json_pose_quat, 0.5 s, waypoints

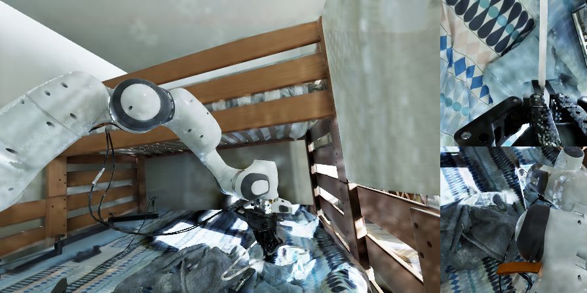R 649 259 167, -4 11 -99, -31 94 12, 7. Camera 383 -376 503, 20 97 11, 98 -19 -9
{"arm": {"position": [0.649, 0.259, 0.167], "rotation": [0.010, 0.157, -0.986, -0.058], "gripper": 0.007}}

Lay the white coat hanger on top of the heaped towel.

{"arm": {"position": [0.494, 0.377, 0.183], "rotation": [-0.024, 0.101, -0.991, -0.080], "gripper": 0.000}}
